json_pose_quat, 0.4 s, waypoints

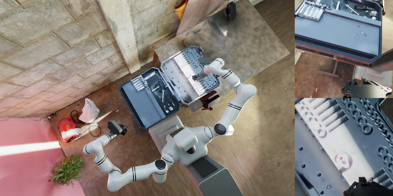R 359 -379 67, 1 1 -100, -55 -84 -2, 3. L 314 325 128, 1 -41 -91, -97 -24 10, 19. Camera 320 122 1086, 11 -6 -99, -51 -86 0
{"right": {"position": [0.359, -0.379, 0.067], "rotation": [0.008, -0.958, 0.286, -0.002], "gripper": 0.003}, "left": {"position": [0.314, 0.325, 0.128], "rotation": [0.164, 0.775, -0.596, 0.129], "gripper": 0.019}}

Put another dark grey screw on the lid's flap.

{"right": {"position": [0.350, -0.390, 0.065], "rotation": [0.003, -0.953, 0.304, -0.001], "gripper": 0.000}, "left": {"position": [0.313, 0.325, 0.127], "rotation": [0.167, 0.779, -0.591, 0.127]}}
